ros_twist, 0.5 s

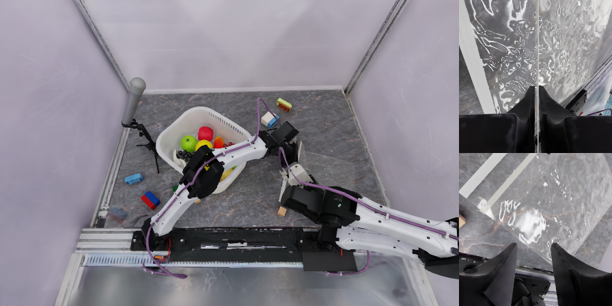R 130 -231 136, 66 -8 -75, 41 -80 44, 37. L 268 -232 57, 4 -67 -74, -22 -73 65, 2. Camera -112 15 853, 50 3 -87, 1 -100 -3

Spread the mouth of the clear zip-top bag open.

right_twist: {linear: {x: -0.023, y: 0.082, z: -0.043}, angular: {x: -0.36, y: -0.27, z: 0.02}}
right_gripper: {position: 0.036}
left_twist: {linear: {x: -0.003, y: -0.017, z: 0.035}, angular: {x: 0.16, y: -0.04, z: 0.32}}
left_gripper: {position: 0.000}
